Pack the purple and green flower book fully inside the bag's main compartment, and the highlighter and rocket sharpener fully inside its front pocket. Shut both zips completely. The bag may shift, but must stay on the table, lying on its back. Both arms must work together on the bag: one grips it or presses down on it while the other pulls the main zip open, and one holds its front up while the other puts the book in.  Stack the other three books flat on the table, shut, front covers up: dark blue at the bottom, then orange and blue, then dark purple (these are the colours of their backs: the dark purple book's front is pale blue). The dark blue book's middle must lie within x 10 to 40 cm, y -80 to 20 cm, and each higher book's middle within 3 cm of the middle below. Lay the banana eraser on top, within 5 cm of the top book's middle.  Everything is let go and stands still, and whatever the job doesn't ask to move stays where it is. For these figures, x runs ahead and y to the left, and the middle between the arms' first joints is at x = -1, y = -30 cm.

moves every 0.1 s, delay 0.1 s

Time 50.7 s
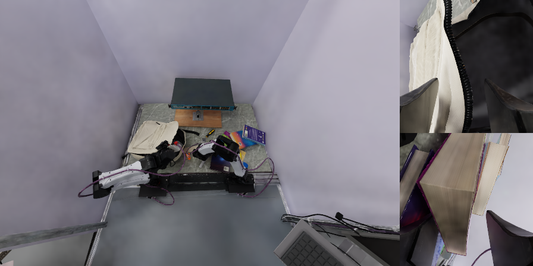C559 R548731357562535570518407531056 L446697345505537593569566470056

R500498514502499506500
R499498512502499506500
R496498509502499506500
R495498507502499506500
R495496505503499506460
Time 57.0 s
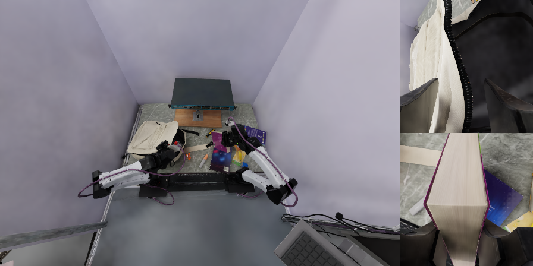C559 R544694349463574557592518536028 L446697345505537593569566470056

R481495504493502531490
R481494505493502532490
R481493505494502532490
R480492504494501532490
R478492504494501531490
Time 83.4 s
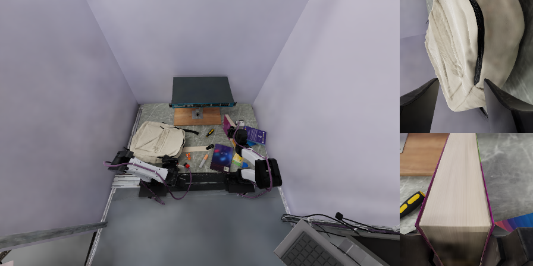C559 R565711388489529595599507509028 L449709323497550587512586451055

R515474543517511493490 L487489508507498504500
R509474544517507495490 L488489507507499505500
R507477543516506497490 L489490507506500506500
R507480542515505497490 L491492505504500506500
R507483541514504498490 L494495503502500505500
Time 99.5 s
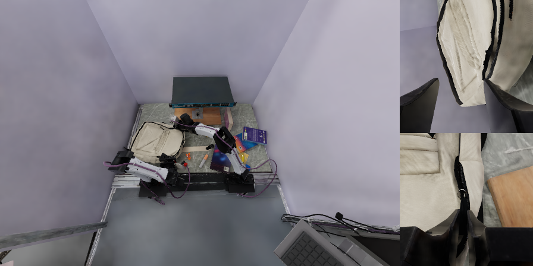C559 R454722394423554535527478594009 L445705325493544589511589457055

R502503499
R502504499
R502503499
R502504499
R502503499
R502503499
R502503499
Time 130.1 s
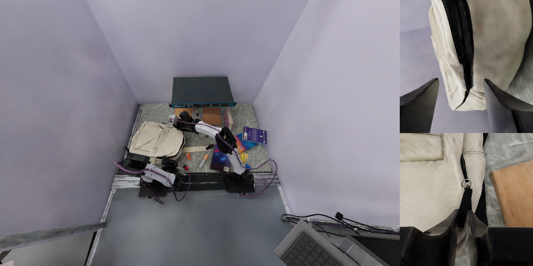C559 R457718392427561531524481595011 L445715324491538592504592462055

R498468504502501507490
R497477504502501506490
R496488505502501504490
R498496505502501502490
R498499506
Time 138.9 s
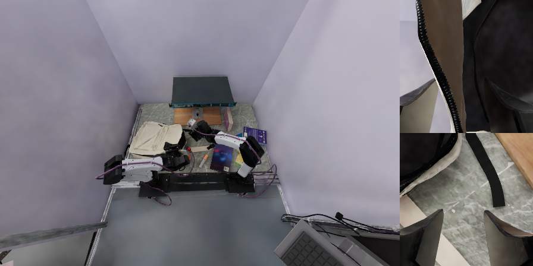C559 R493713375441561553556485581051 L449702346484532594527593473055

R535467499506519514509 L500506500495501481500
R538470505507519513500 L500505501495502481500
R540471511507519513500 L501506502496503483500
R542472515508520513500 L501506502496503483500
R529472513507515512500 L503509502496503489500
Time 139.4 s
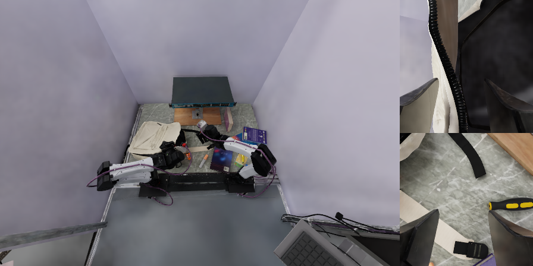C559 R509711373451557566573486567061 L447699346491535593549583474055

R528473512508514512500 L504508502496504489500
R529473511508514512500 L504508503496504488500
R538476512508516512500 L504505503497504485500
R529474511508513511500 L504506503498504488500
R528473512509513512500 L505504503499504488500
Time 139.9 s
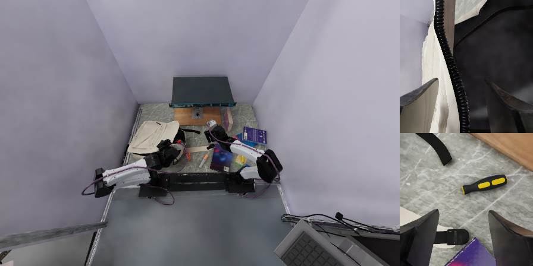C559 R525711375462554575585488552061 L445696347496536593563573474055

R530475511509513511500 L505504503499504487500
R538478511509515511500 L504503503499503485500
R530477511509513510500 L505504503499503488500
R529476511509512510500 L508508502498504493500
R530477512509513510500 L511510502498505496500
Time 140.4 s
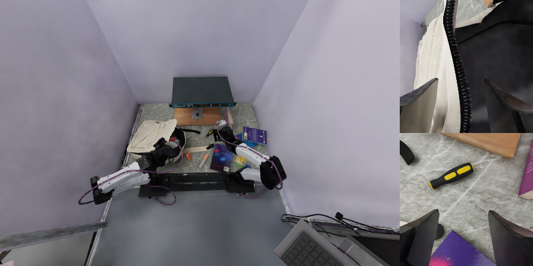C559 R539711378474550582593490536061 L442692348500533594574563478055

R538479512509515510500 L511512502498505498500
R529478510509512510500 L511511502498504498500
R527480511511511510500 L510511502498504498500
R527484513512510509500 L508508501498503498500
R533488515513512509500 L506506501
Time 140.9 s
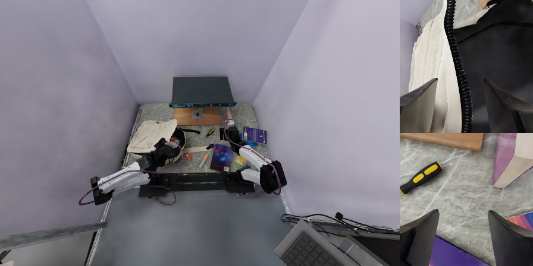C559 R553712380486548587598493519061 L444694348503534594575562475055

R531493519516511509500 L504502501
R521494521519507508500 L502501501
R513496522520504507500
R504487520518501507500
R501479522519500506500
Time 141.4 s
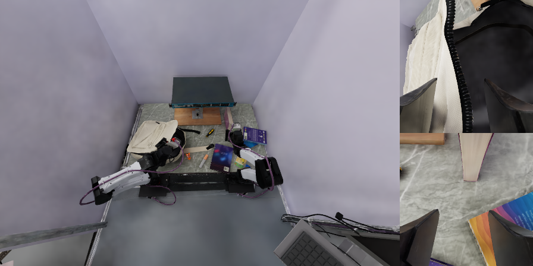C559 R567722382499544590600494504061 L446695348505535593575560473055

R500474522520500506500
R501480520519500505500
R501485516516500504500
R500481516516499504500
R499476516516499504500
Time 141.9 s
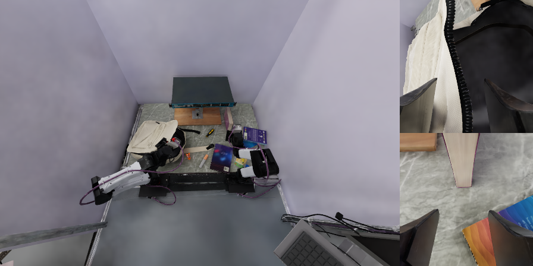C559 R569726385501536593600496501061 L446695348505535593575560473055

R499477515515499503500
R499479514514499503500
R499482513513499503500
R499480511512499502500
R498478510511498502500
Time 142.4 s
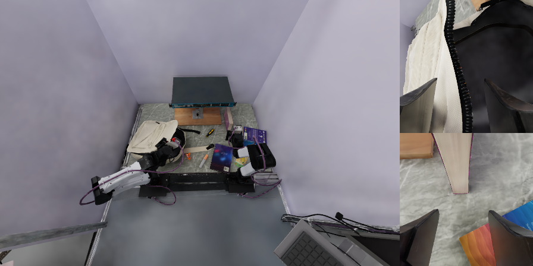C559 R570727387502531595600497499061 L446695348505535593575560473055

R497475509511498502500
R496477509510498502500
R496479508509498502500
R496481507508498502500
R496483506507498502500
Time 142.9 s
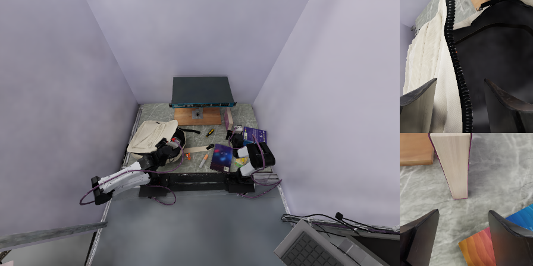C559 R570725389502527596600498499061 L446695348505535593575560473055

R497487504505498501500
R499490503503499501500
R500493502
R500494502
R500496501
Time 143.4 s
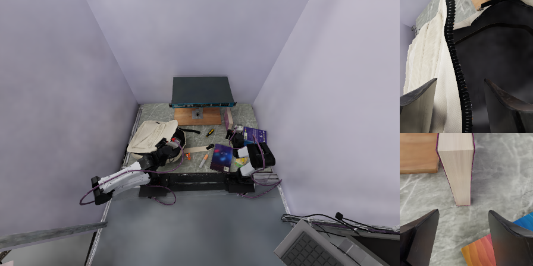C559 R570722390500522597600500500061 L446695348505535593575561473055

R500498501
hold
hold
hold
hold
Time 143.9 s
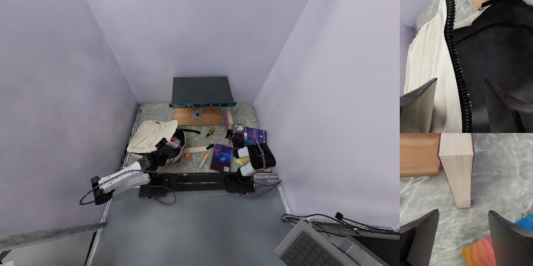C559 R570721390500521598600500500061 L445695348505535593575561473055

hold
hold
R500499502
R500499501
R500499501
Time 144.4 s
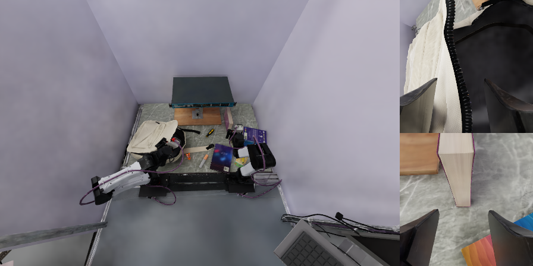C559 R570721390500522597600500500061 L445695348505535593575561473055

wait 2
R499504510502499500500
R499507520504499500500
R498511529505498500500
R497511532507497500500
R497503532509497500500
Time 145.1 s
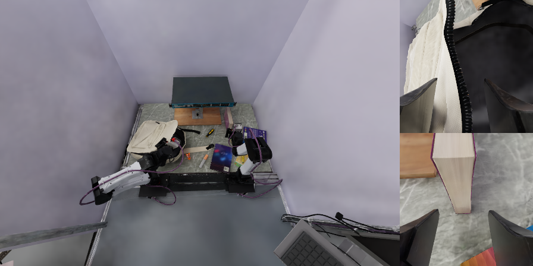C559 R570726395500523597600500500061 L445695348505535593575561473055

R497497532510497500500
R497494522508498499500
R498495519507499499500
R498499515504499499500
R498503516503499499500
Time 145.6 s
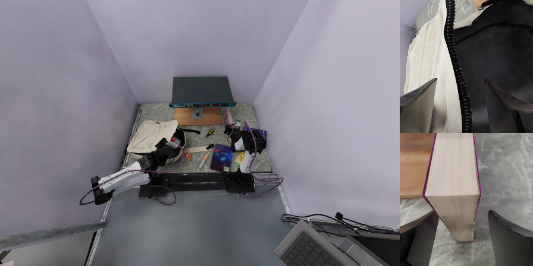C559 R569726406498515599600501502061 L445695348505535593575561473055

R499505511
R499505508
R500506507
R500506508501499498500
R500507508
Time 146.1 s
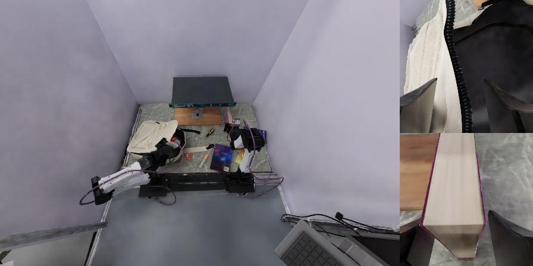C559 R568725410498512599600501502061 L445695348505535593575561473055

R500509508
R499507507
R499506505
R500508501
R500509499
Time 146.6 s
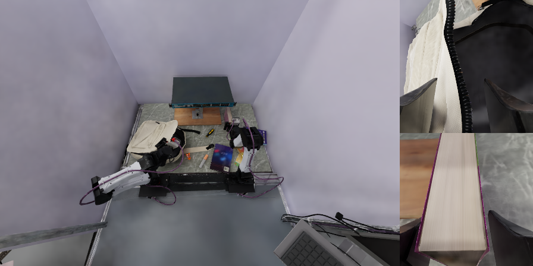C559 R568725414498511599600501502061 L445695348505535593575561473055

R500509499
R500509499499499499460
R500508499499500499460
R500504500501500499460
R500500500501500499473
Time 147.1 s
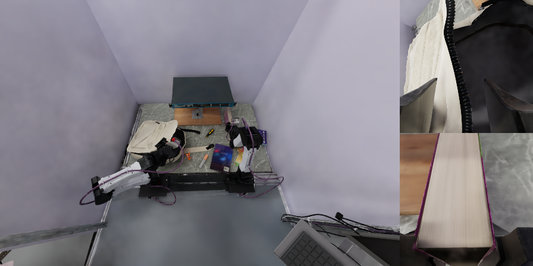C559 R568727413497512599600500503028 L445695348505535593575561473055

R501500500501500500473
R501500499500500500473
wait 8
R500489498
R500477497
R500466494499501503490
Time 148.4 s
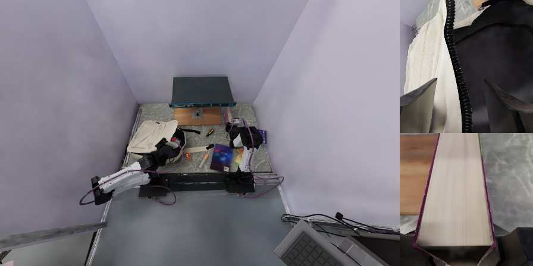C559 R568727414497512599600500503028 L445695348505535593575561473055

R500457491499501506490
R499455487499501514490
R498455484500502521490
R497462481499502527490
R495469479498501530490
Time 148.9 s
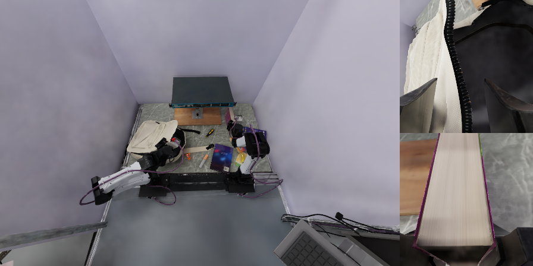C559 R569718409497518598600509501028 L445695348505535593575561473055

R493474478497500532490
R491475477497499532490
R489475476498499533490
R488474475499498533490
R487474475499498533490
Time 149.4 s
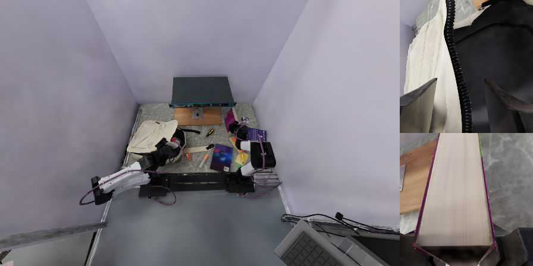C559 R569714400494526596591540495028 L445695348505535593575561473055

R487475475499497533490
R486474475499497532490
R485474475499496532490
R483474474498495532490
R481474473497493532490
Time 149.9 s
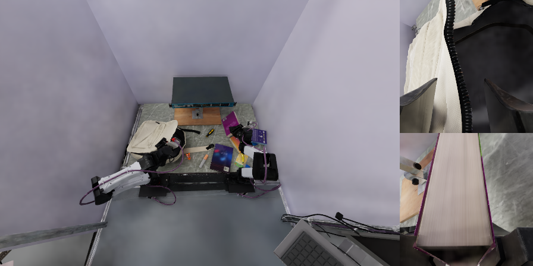C559 R568711390485530594572568490028 L445695348505535593575561473055

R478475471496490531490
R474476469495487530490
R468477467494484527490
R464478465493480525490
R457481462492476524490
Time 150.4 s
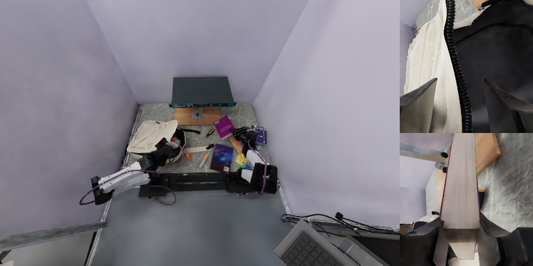C559 R564705381471529591549587488024 L445695348505535593575561473055

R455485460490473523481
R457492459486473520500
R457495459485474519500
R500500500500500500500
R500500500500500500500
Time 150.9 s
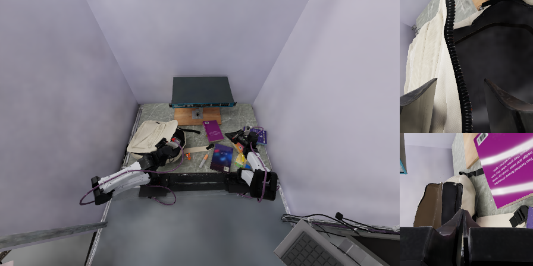C559 R552700370442525578531595492000 L445695348505535593575561473055

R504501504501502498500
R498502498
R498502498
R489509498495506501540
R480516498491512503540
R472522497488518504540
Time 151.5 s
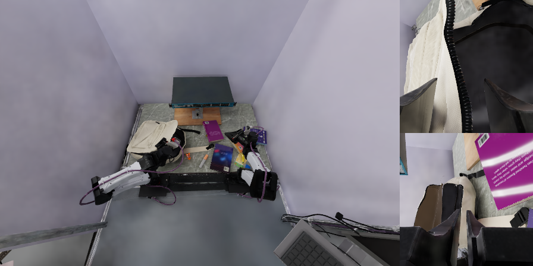C559 R551700371445526579533594492022 L445695348505535593575561473055

R473525498486523506540
R480525503486528506540
R486525507485532506532
R489526508486534505510
R490529509486535505505
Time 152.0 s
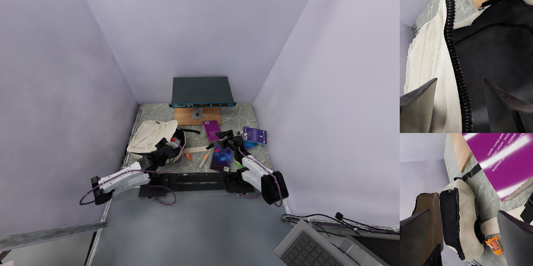C559 R536709367457536583527592473084 L445695348505535593575561473055

R495530510488533505500
R500523512493530505500
R502512514497526506500
R502498514501519506500
R500495512503515506500
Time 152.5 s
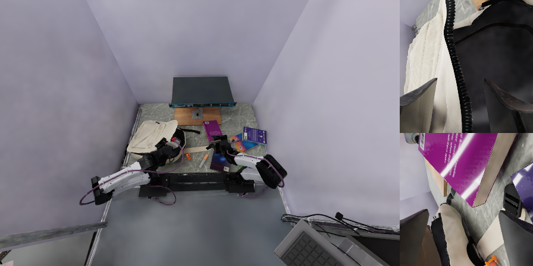C559 R531723367481551584518586452087 L445695348505535593575561473055

R500496510503512505500
R497501506502509503500
R497503505501508503500
R497502505501507503500
R497501505501507502500
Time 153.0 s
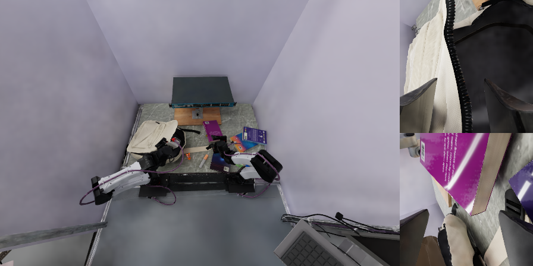C559 R531726369488550586511587452087 L445695348505535593575561473055

R496502504501506502500
R496500503501506502500
R497498503501505502500
R498495503502504501500
R499494504502503501500
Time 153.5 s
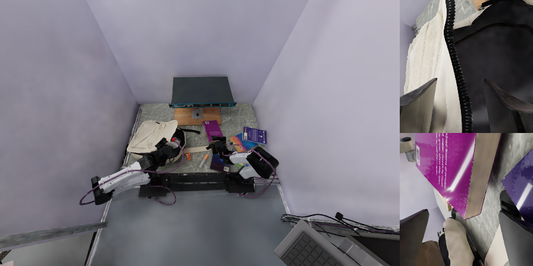C559 R530728369490550586508587451087 L445695348505535593575561473055

R499495503501503500500
R499497502
R499498501
R501502499
R503505498
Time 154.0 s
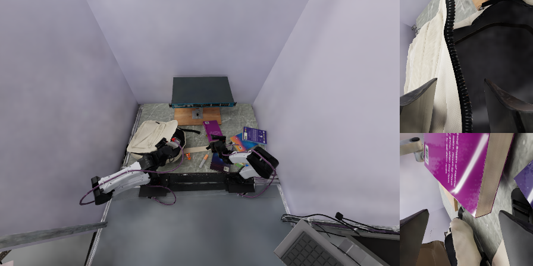C559 R529725370491547588505588453087 L445695348505535593575561473055

R502505499
R501503499
hold
hold
hold
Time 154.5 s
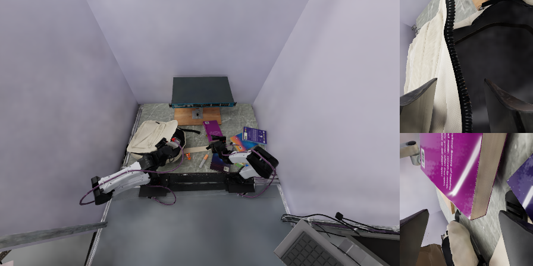C559 R530727370493549587507587451087 L445695348505535593575561473055

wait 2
R494502503501502501500
R489505506502504500500
R487507510503506500500
R488505514504508501500
R495501518504509503500
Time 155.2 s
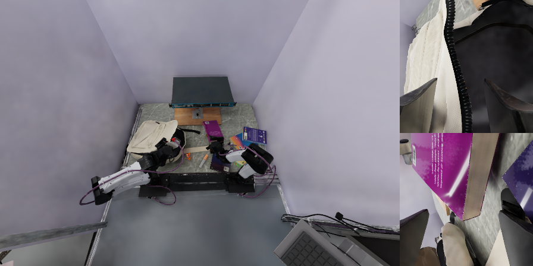C559 R527730371496550586508586450087 L445695348505535593575561473055

R499499520504508504500
R502499520503507504500
R505501520502505503500
R506501521502504502500
R506502521501503501500
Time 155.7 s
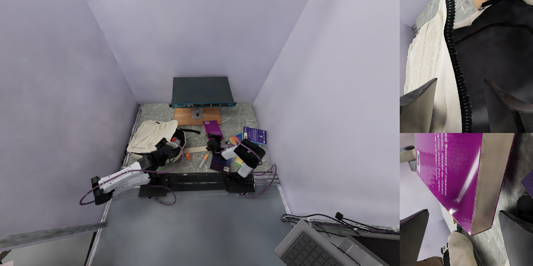C559 R524730377500547588503588453087 L445695348505535593575561473055

R504503520
R502505519
R501505513
R501505506499497499500
R501505502499497499500
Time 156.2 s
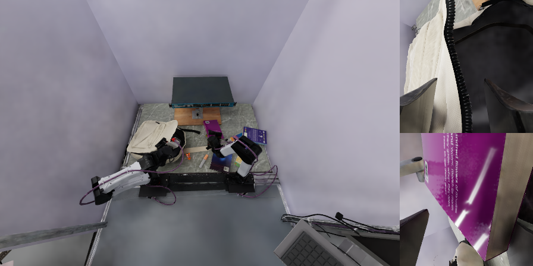C559 R525730384503546589500589454087 L445695348505535593575561473055

R502505501
R502502500501498500487
R502500499503499500487
R503497498504499500475
R503495497506499500484
